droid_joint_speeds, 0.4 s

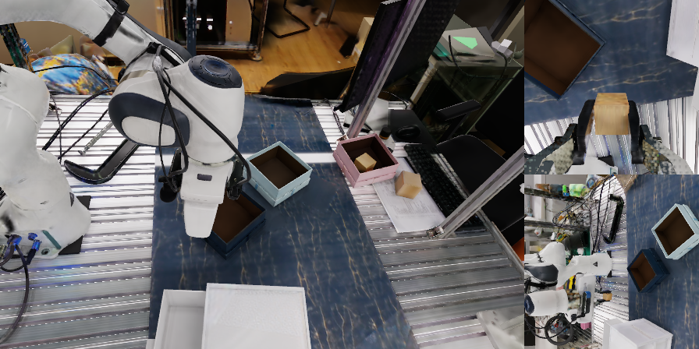R joints -2 -25 -19 -155 -12 129 44, 348 -141 216, -2 0 -100, -19 -98 0, 29. Camera 317 -508 773, 22 63 -74, 97 -17 15

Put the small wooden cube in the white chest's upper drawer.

[-0.13, -0.07, -0.16, 0.02, -0.09, -0.07, -0.26, 0.72]
